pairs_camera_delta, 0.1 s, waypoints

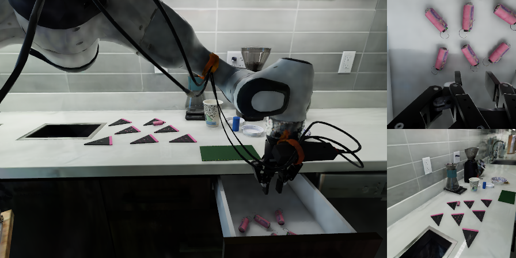R 223 169 587, 0 92 38, -99 5 -12, 36. Camera 351, 0 -93 -38

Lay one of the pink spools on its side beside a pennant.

position x=-10 y=+29 z=+11 rotation rx=-0.2 ry=-13.8 rz=-5.4 grip=+1
